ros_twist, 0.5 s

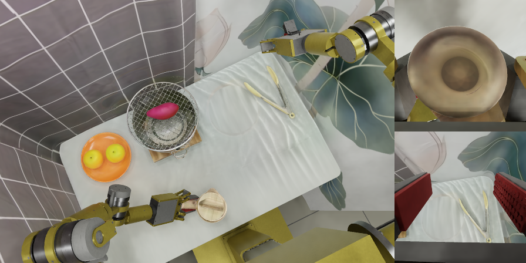R 607 -263 424, 55 -6 -84, -12 -99 0, 62. L 294 150 49, -14 -64 -75, 72 -59 37, 41. Camera 267 141 1246, 22 -10 -97, -42 -91 0

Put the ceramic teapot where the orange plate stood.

right_twist: {linear: {x: 0.000, y: 0.000, z: 0.000}, angular: {x: 0.00, y: 0.00, z: 0.00}}
right_gripper: {position: 0.064}
left_twist: {linear: {x: 0.007, y: 0.002, z: 0.019}, angular: {x: 0.00, y: -0.02, z: 0.00}}
left_gripper: {position: 0.000}
